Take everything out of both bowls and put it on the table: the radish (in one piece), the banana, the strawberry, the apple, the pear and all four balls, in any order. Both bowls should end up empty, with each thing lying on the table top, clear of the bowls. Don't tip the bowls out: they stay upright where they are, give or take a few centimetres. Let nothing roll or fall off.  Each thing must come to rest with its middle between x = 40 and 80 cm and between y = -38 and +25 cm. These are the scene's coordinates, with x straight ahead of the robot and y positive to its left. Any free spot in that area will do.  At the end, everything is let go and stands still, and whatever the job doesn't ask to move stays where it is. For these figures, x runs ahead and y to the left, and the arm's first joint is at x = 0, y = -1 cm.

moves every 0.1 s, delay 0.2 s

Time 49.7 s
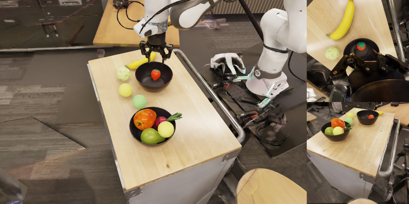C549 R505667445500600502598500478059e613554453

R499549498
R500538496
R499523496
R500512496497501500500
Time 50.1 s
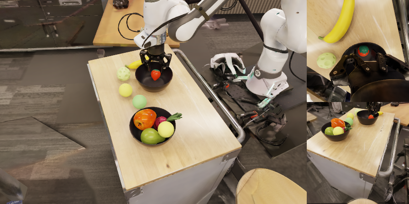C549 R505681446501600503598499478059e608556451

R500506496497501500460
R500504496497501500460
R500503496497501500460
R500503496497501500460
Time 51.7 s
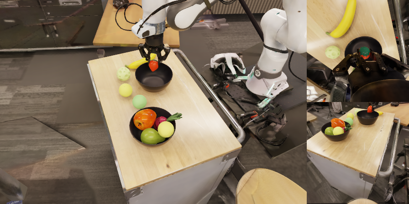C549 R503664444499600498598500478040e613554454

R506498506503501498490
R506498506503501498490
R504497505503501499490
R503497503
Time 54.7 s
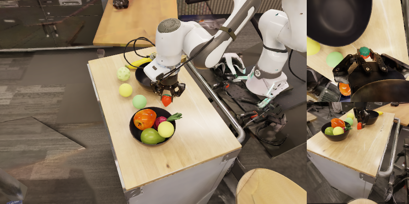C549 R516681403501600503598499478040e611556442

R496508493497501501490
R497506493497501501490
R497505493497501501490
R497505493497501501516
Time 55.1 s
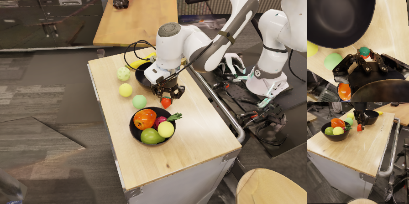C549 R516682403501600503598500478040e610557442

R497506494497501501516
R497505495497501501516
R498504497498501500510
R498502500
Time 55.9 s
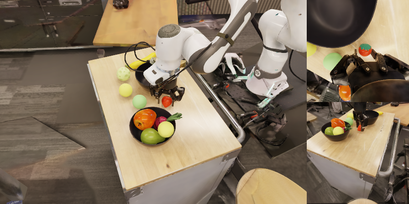C549 R515684402500600500597500476056e609558442

hold
R499487499
R499476498
R499457492501504500509
R501442488501508500509
R503438480503521500507
R504441475505531500500
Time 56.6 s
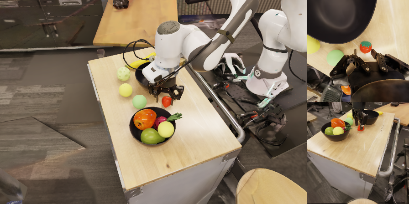C549 R513677399499600499597501474065e611557442

R504453472506537501500
R502464471507540501500
R500474471508541501500
R497480472509542500500
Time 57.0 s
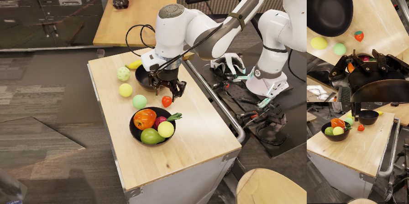C549 R514661389498600500583502444065e614555442

R494485470509543500500
R492489469509543500500
R491491467509543501500
R490490466510543501500
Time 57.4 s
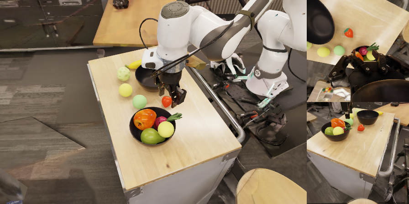C549 R514655377500600504547504412065e612558437

R490489464510542501500
R489487461510542501500
R489488464509536502500
R489489467508530501500
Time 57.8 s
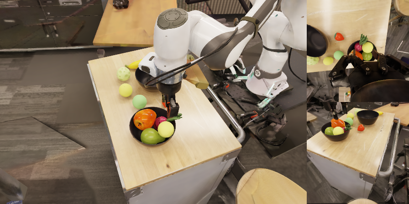C549 R513652365502600508508508401065e607563429

R492493479507520501500
R494495490505512500500
R496496498504507500500
R498496502504504499500
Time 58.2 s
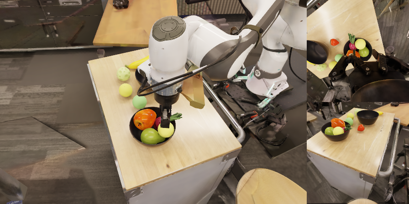C549 R511651357503599511489511401065e604567424

R501495503504503499500
R502495503503503499500
R502497501503502499500
R502498500
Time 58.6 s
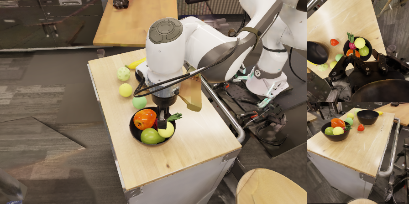C549 R510650358504599513487513402065e603569422

R501500500
hold
hold
hold
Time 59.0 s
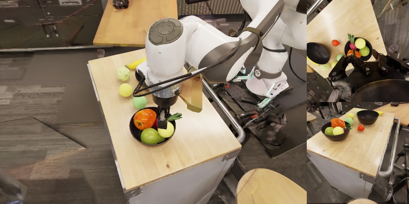C549 R511650358504599514486515402065e603569421

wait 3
R502516503501497501500
R503532505503495502500
R503546508505493502500
R501554509505491504500
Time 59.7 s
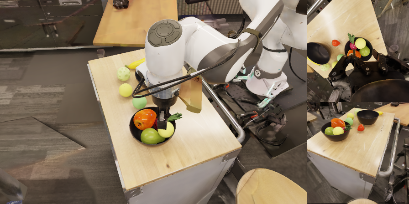C549 R512654358505599516486516402065e603570421

R499551510504492504500
R498544511502493503500
R498531510501495503500
R497522509500495503500
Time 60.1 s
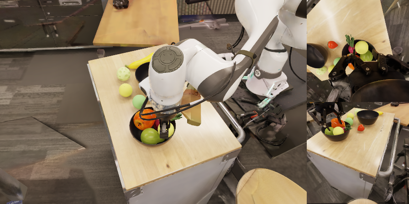C549 R512669360504598520489520403065e602572419

R497512507500495503500
R498506505500495502500
R498503504500495502500
R497502503500495502500
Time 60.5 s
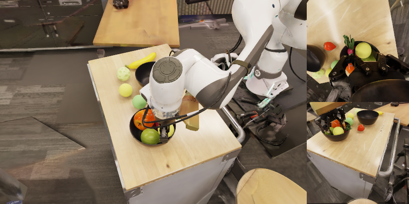C549 R512673361503598520489520403065e602572419

R497502503500496502500
R497502503500496502500
R498502503500496502500
R500501503500497502500
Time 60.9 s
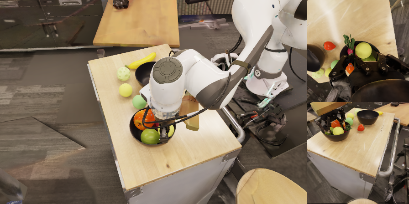C549 R512673361502598520491520402065e602572419

R501499502
R503497502
R503496501
R503497500
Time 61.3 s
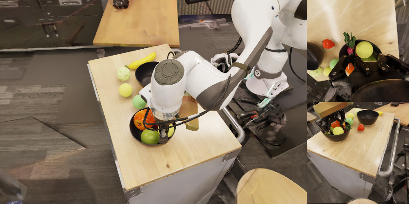C549 R511674362500598520493520402065e602572419

R502498499
hold
hold
hold
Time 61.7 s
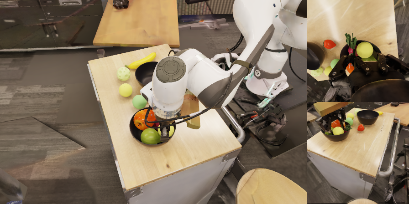C549 R512673362500598520494520402065e603571420

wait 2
R499501500500501500460
R499502500500501500460
R499501500500501500460
R499501500500501500460
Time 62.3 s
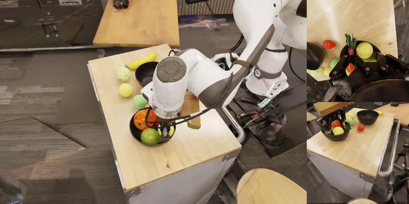C549 R512673362500598520494520402050e603571420

R499501500500501500460
R499502500500501500460
R499492498500501500460
R499482496
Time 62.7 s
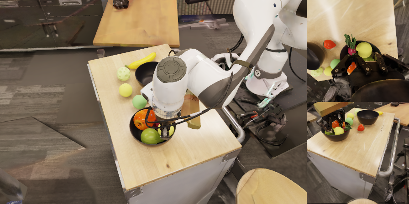C549 R512673362500598520494520402048e603571420

R499466495
R501453496
R503459498
R504471499
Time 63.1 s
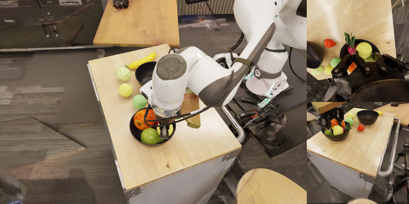C549 R510666361499598519493519402048e603570420

R504485500
R504495501
R504497501
R504497501
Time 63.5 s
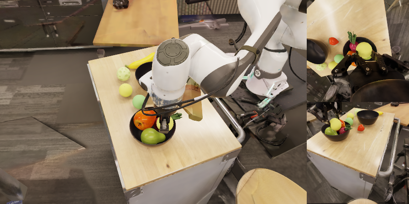C549 R510661360499598518493518402048e604569421

R503497500
R501497499
R500498499
hold
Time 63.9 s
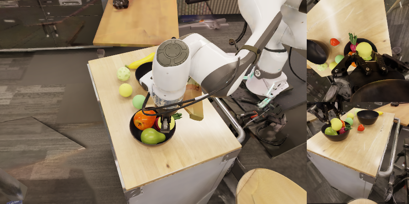C549 R512661361500598520493520402048e604569421

hold
R498502500
R498502500
R499502500
hold
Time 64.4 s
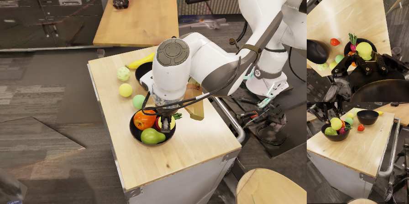C549 R512660361500598520493520402048e604569421

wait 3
R509488502498500500490
R520476503
R543467507494500500490
R566460512491500499490
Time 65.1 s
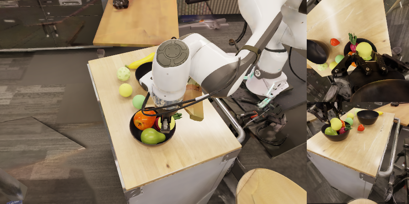C549 R512658360500598519493519402047e607566423

R583480517489500499490
R591502520486500499490
R577535518486500499490
R561559517486500499490
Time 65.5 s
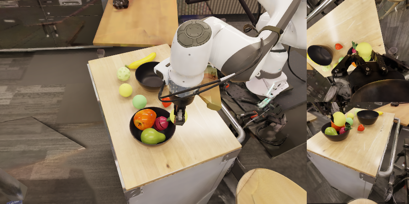C549 R529652362500599512493512401047e615559431

R541567513489500499490
R527565510491501499490
R517552505493500499490
R511541502494499500490
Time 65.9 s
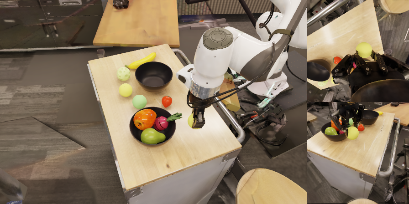C549 R540670365500600505492505400047e620555436

R506527499495499500490
R505519499496499500490
R504511498496498499490
R504506498496498499490
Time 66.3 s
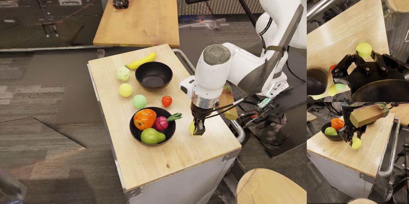C549 R541679366500600504491504400047e619555435

R504503498496498499490
R504502498496498500490
R504502498496498500523
R504502498496498500523
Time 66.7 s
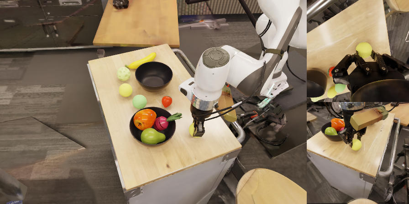C549 R541680366500600503492503400047e619556434

R504502500497499499523
R504500501498499499516
R503498502499500500506
R502497501
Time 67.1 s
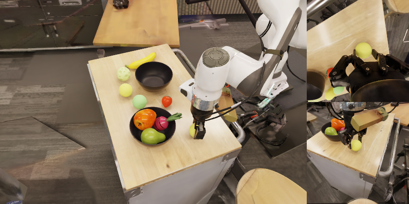C549 R542681365500600501493501400071e619556434

R502497501
R502497501
R501498501
hold
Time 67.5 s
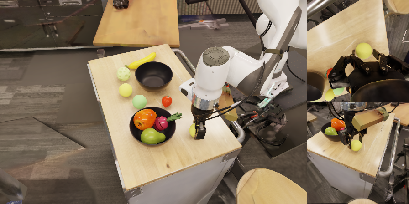C549 R542680365500600500493500400070e619555435

hold
hold
hold
R498489500
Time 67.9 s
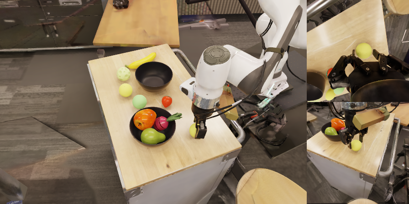C549 R542679365500600500493500400070e620555436

R497477500
R487459501503496501517
R478444503506491502517
R464446505512480505514
R454455507516472507505
R448472507520466508500
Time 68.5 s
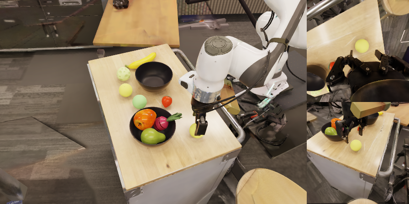C549 R538667365497600502500502400087e621554437

R446486506522464508500
R443498503524463508500
R441504502524463509500
R439505501524463509500
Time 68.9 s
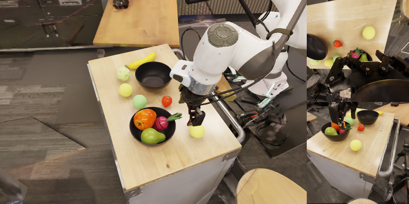C549 R524658368481597518537524410087e619556435

R437504501523464509500
R441502500519469508500
R446502498515475507500
R460501497510484504500
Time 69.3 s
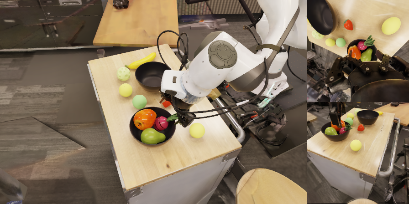C549 R511659370467590527560542432087e615559430

R473501496507490503500
R482500495505495502500
R486500495503496502500
R488500496503497502500
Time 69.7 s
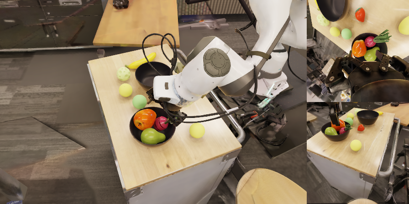C549 R504659370462588529566548442087e612561428

R489500496503498502500
R490501497502498502500
R493502498
R496501498
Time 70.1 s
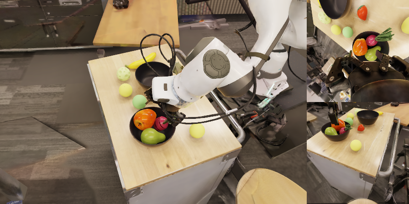C549 R501659370460587530567550444087e611562427

hold
hold
R502499500
R502499501
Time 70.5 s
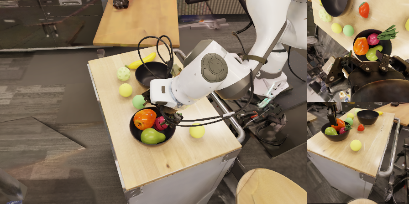C549 R500660369459586530567550445087e610563426

R502499502
R502499502
R502500502
R502500501
R502500501
R502500501
R502500501
R502500501
R502500501
R502500501
R502499501
R502499501
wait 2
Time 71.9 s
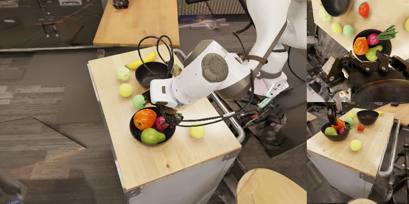C549 R501660369459586530567550445087e611563426

hold
hold
hold
R491510503500495500500
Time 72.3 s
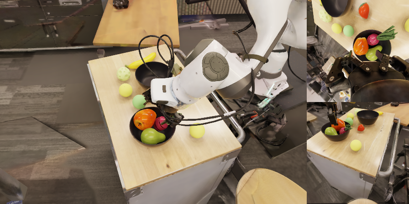C549 R501660369459586529567550445087e611562426

R483520506500488500500
R479529510500489500500
R477534513501492499500
R479533511501496499500
R480531507
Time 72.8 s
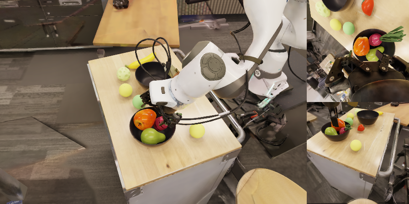C549 R497665371457587525571550450087e609563426

R483525503
R485520502
R487513501
R488508501
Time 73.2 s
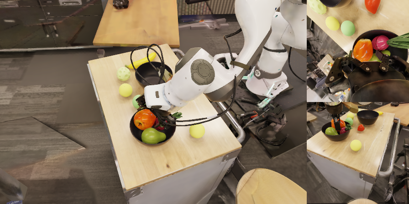C549 R494672374457587524572549451087e606565426

R489507500
R490506500
R490506500
R490506499
R492506499
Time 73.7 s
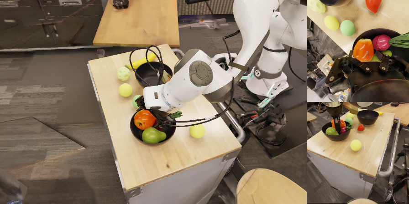C549 R493673374457587525572550452087e605566425

R495504498
R499502497
R501501497
R502499498
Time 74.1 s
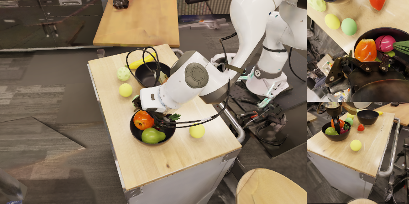C549 R491675374457586525572550452087e604567424

R502498498
R503497498
R502497498
R502497499
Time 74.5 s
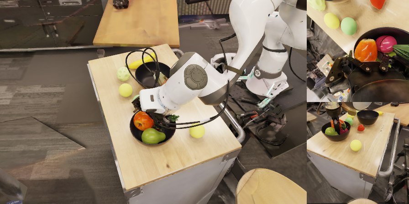C549 R491675374457586525572550453087e604568424

R502498499
R502498500
R502498501
R502498501
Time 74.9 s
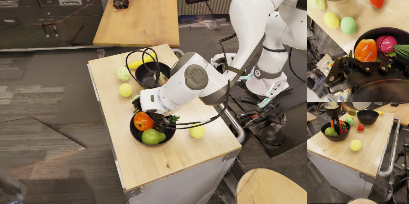C549 R491675373456586525572550453087e604568424

R502498501
R502498501
R502498501
R502499501
R502499502
R502500502
R502500502
R502501502
